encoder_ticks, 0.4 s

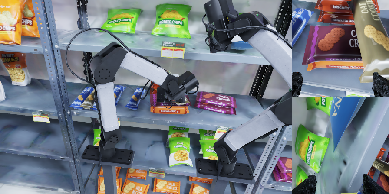R joints 55 60 95 -66 56 97, 228 -148 461, 95 -9 -30, -31 -30 -90, 53. L joints -60 86 56 -29 -52 -54, 282 3 166, 84 11 -54, 13 -99 1, 79. Camera -566 20 636, 86 10 -50, 13 -99 3
2671,2727,3128,1296,2684,3155,53,1362,3032,2680,1723,1458,1437,79

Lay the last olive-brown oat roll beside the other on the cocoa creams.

2676,2720,3122,1294,2726,3165,52,1471,2824,2496,1789,1569,1593,85
